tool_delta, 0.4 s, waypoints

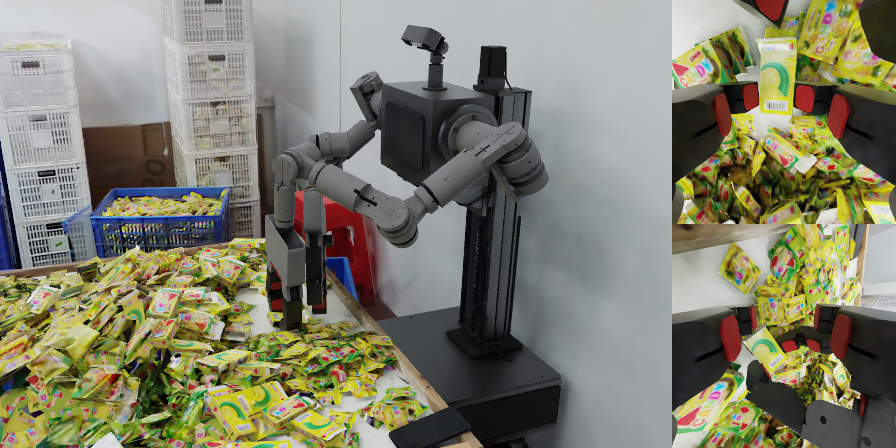R -48 801 1588, 3 79 -61, -8 -61 -79, 106. L -135 855 1588, -4 98 17, 33 17 -93, 28. Camera 883, 0 34 94, 100 0 0

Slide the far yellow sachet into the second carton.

R523485496503504478499 L501493500500500500490
